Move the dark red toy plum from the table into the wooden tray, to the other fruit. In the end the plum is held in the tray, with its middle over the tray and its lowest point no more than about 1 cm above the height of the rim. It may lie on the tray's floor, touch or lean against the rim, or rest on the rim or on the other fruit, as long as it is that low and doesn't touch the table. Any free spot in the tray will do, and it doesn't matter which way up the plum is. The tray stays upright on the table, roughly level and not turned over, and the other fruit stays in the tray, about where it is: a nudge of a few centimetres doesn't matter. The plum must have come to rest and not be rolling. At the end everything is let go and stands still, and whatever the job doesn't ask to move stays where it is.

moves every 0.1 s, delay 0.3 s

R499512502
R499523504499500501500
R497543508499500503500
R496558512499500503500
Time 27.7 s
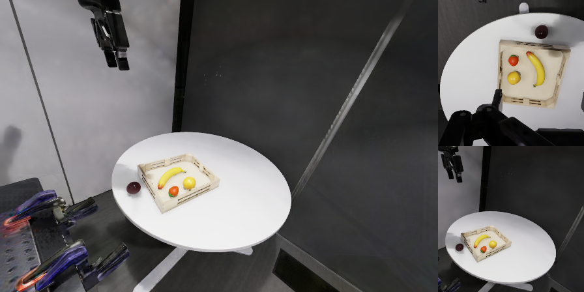C526 R435510359517598507430507571088e360436253

R494573516499501504500
R493581518499501505500
R492586518499501506500
R492587518499502506500
R493587518499502506500
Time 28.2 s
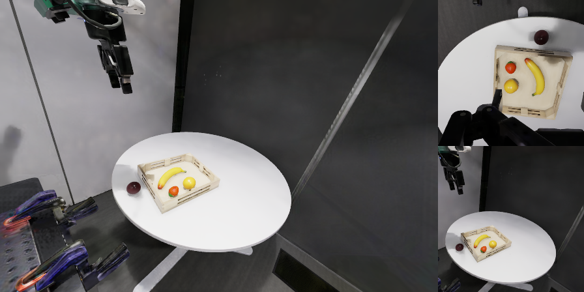C526 R435527361514599505429507570088e364434259

R493587518498502506500
R493587517498502507500
R494587517498502506500
R496588516498502506500
R498589515498502506500
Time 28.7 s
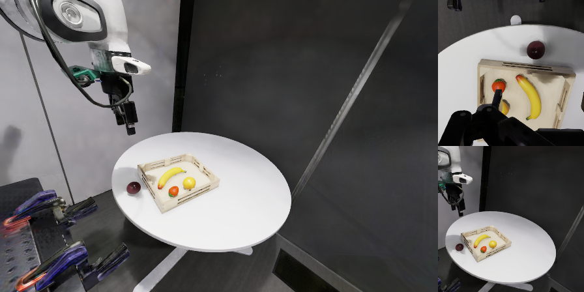C526 R432558366508600503428504570088e378430277

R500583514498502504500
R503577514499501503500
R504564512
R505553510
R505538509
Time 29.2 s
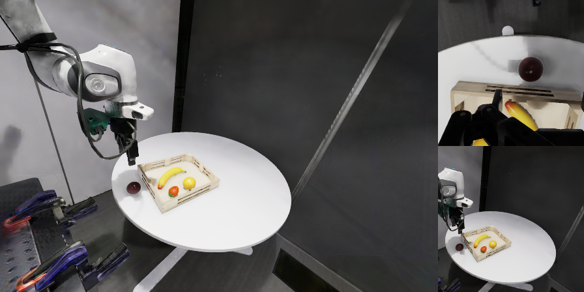C526 R430586369501600500429501570088e395434299

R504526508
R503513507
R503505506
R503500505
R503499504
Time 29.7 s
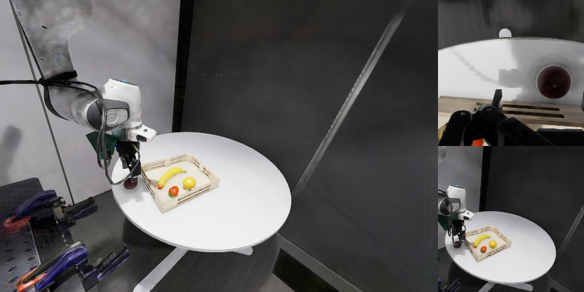C526 R430605371499600499429499570088e408444315

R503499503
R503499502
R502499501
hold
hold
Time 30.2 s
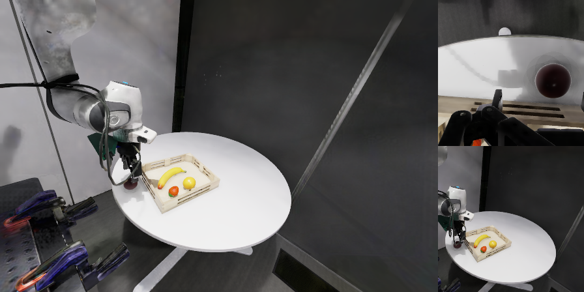C526 R430607372499600500429499570088e409445317

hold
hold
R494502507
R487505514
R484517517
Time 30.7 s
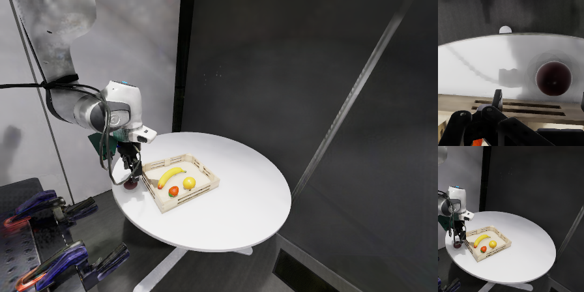C526 R431607372500600500429500571088e408446318

R484528517
R490539512
R495546508
R500544505
R502539503
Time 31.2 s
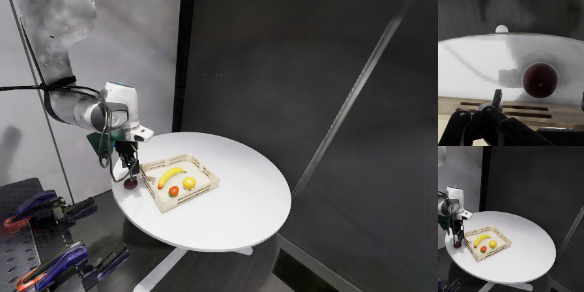C526 R426610376500600500429500571088e407448322

R502529503
R502521503
R501512503
R500506503
R500503502
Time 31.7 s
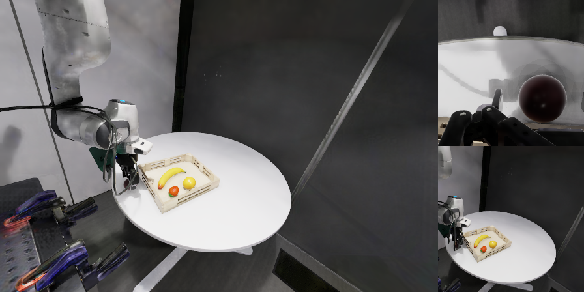C526 R425623377500600500429500571088e410457331

hold
R500501500500501500460
R500501500500501500460
R500501500500500500460
R500501500500500500460
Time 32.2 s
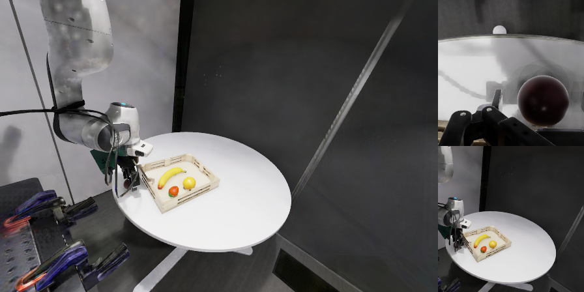C526 R425625378500600500429500571087e411460333

R500501500500500500460
R500501500500500500460
R500498499500500500460
R500498499500500500460
R500498499500500500460
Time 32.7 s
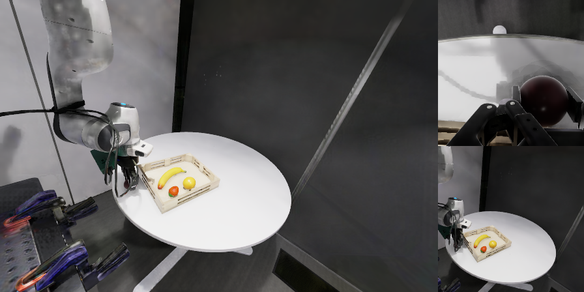C526 R425625378500600500430500571053e411460333

R500498499
R500498499
R500498499
R500498499
R500480499
R500462499
R499440498
R497422495
R496434492
R496453489
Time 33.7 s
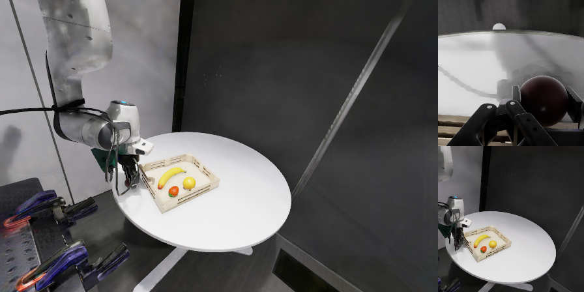C526 R426622379501600501429500571053e410457331

R495475486
R494491487498500502490
R496497491
R499499497
hold
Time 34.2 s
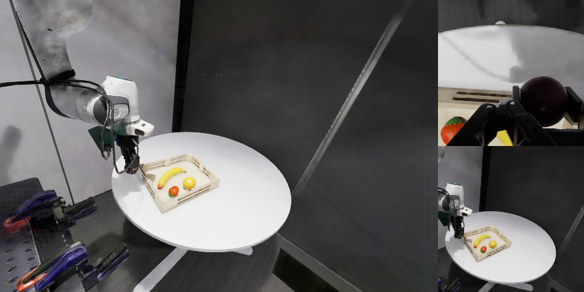C526 R426604379501600501430500571053e405445319

R501499503
R501499503
R501499503
R501500503
R501500503
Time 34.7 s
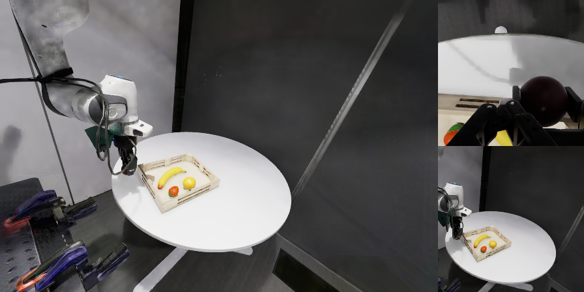C526 R425604377500600500430500571053e405444317

R501500502
R501501502
hold
hold
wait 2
R509500505
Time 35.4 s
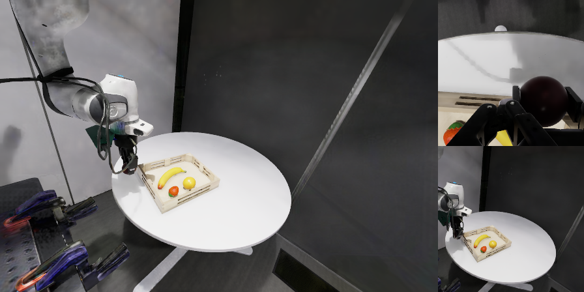C526 R425603378500600500430500571053e405444317

R518499511
R534498519
R547498526
R559500533
R566503538
R569507541
R570509543
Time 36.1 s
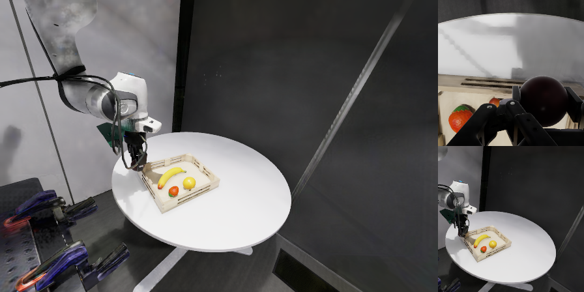C526 R434600382501600500430500571053e407445317

R571512544
R571513545
R572514546
R573515546
R568524543
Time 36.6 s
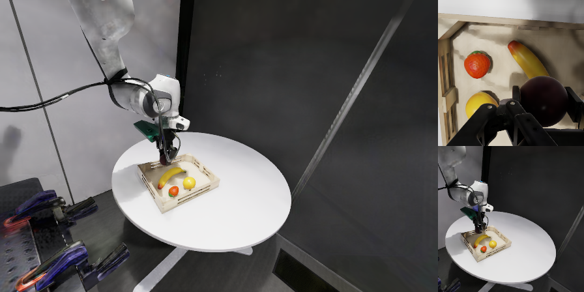C526 R457598394501600500430501571053e416451321

R562533539
R547547529
R534557521
R521559513
R513556508
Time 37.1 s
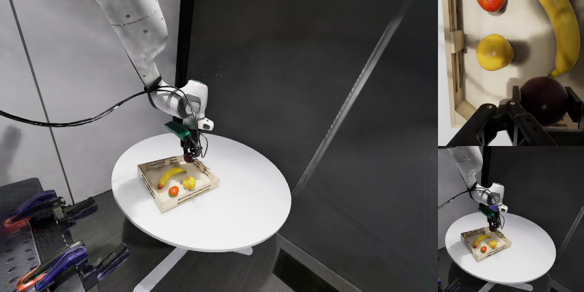C526 R482600409500600500430500571053e427467328

R510547506
R509538505
R509529505
R508523504
R508517503
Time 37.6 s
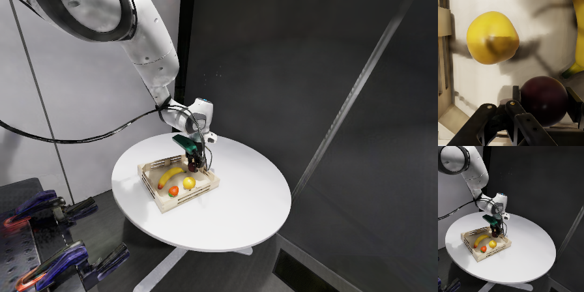C526 R487615412498600499430499571053e433481333

R507514502
R506512502
R506511501
R506511501
R506511500
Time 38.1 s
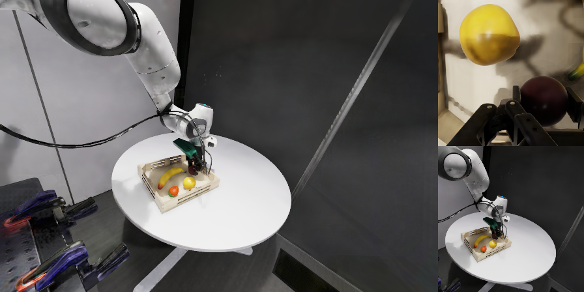C526 R487620413497600499430499571052e434486335

R505510500
R503507500
R502503500
hold
R501498500
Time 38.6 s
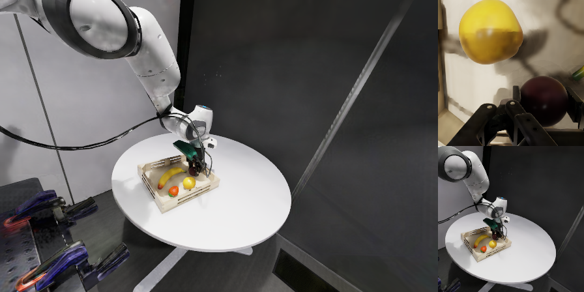C526 R488622413499600500430499571052e434487335

R501498499
hold
R499499498
R499499498
R499499498
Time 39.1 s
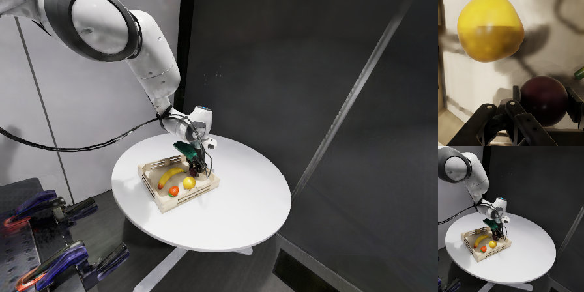C526 R489623414500600500430500571052e434488336

R499499498
R499499499
R499499499
R499499499499500500520
R499498499499500500520
R499497499500500501520
R498496499500500501513
R498488499
R498481499
R498463498
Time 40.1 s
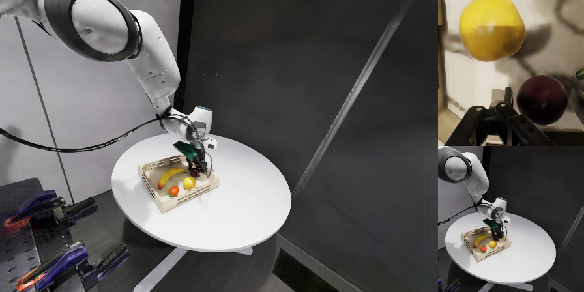C526 R489623414500600500429500571070e434488335

R497449497
R495436496
R492429494
R490436493499500502516
R489447492499501503516
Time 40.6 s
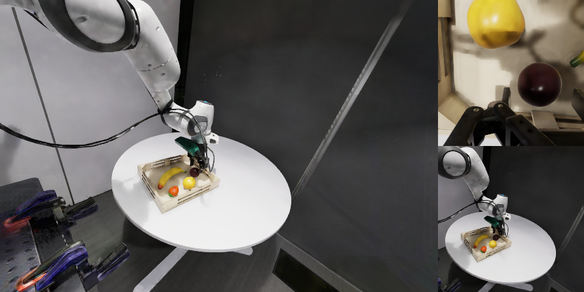C526 R491615415502600500429501571072e433483334

R489468491500501503514
R489485492500501503505
R490496494501501503500
R490501495501501503500
R492500497501501503500
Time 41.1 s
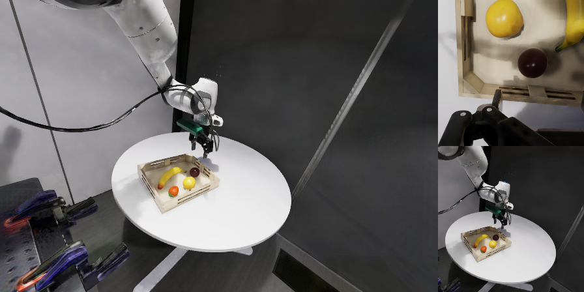C526 R491595415503600499429502570088e429471330

R493498498501501503500
R495497499502501502500
R496497499
R498497500
hold
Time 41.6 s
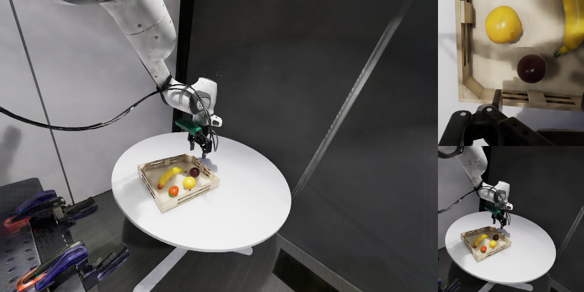C526 R490595414501600499429501571088e429470330

hold
R501501501
R501502501
R501502501
hold
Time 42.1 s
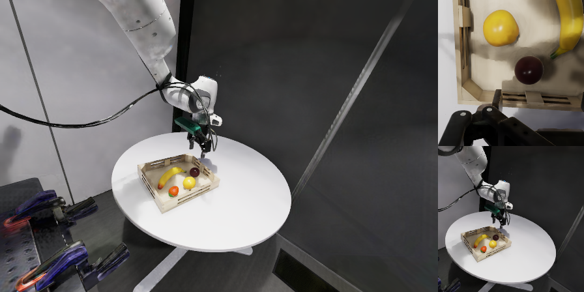C526 R489594413500600500430500571088e429469329

hold
hold
hold
hold
hold
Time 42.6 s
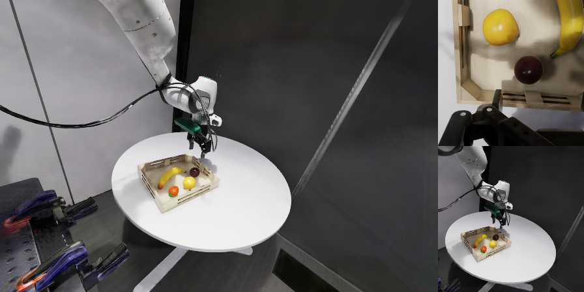C526 R489594413500600500429500571088e429469329

hold
hold
hold
hold
hold
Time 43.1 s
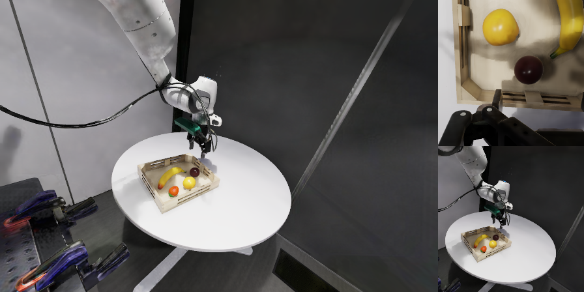C526 R489594413500600500429500571088e429469329

hold
hold
hold
hold
hold
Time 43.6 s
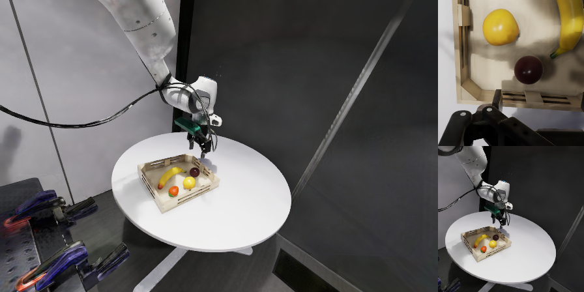C526 R489594413500600500429500571088e429469329

done
